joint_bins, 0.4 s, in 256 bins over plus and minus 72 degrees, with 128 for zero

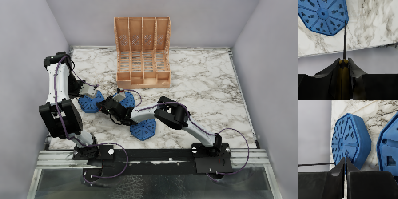R joints 71 142 93 28 29 74, 263 297 44, 72 61 -33, 5 -52 -85, 0. L joints 14 87 80 -86 4 115, 244 397 171, -4 -7 -100, -99 17 3, 17. Camera -217 57 967, 48 -4 -88, -3 -100 3

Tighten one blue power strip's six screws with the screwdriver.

128 128 128 128 128 128 0 126 120 130 128 128 105 1
